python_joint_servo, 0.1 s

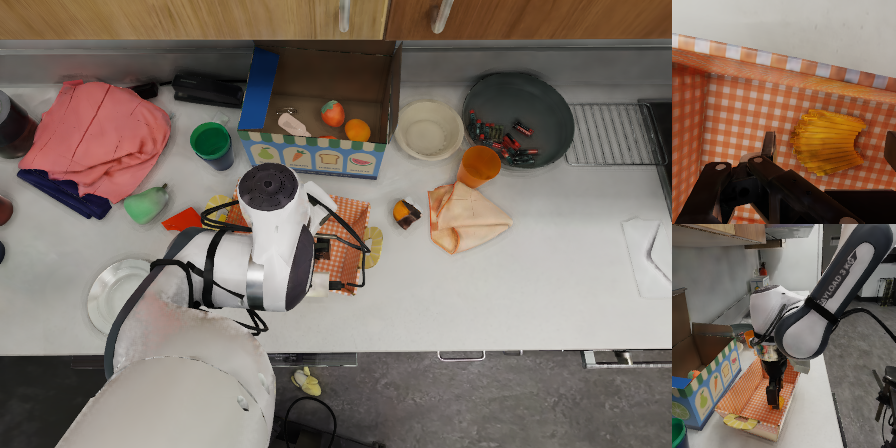R joints 12 25 0 -122 -1 145 -3, 555 121 36, -3 0 -100, -26 97 0, 80. Camera 416 -4 795, 29 9 -95, 30 -96 1
arm.servo_j([0.210, 0.433, 0.002, -2.123, -0.010, 2.538, -0.044])
arm.gripper.move(0.080)

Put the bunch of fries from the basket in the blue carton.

arm.servo_j([0.212, 0.474, 0.001, -2.109, -0.009, 2.576, -0.037])
